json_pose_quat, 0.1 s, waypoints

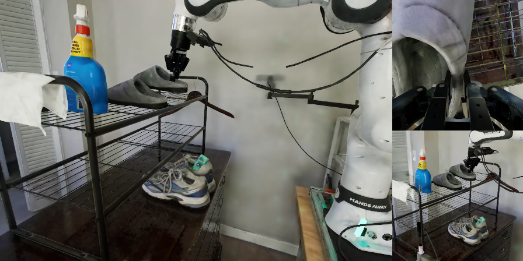R 662 -47 409, 21 -5 -98, -14 -99 2, 17. Camera 276 681 434, 35 -90 -28, -93 -37 5
{"arm": {"position": [0.662, -0.047, 0.409], "rotation": [0.019, 0.992, -0.068, 0.107], "gripper": 0.017}}

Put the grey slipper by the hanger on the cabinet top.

{"arm": {"position": [0.665, -0.047, 0.408], "rotation": [0.017, 0.992, -0.072, 0.100], "gripper": 0.000}}
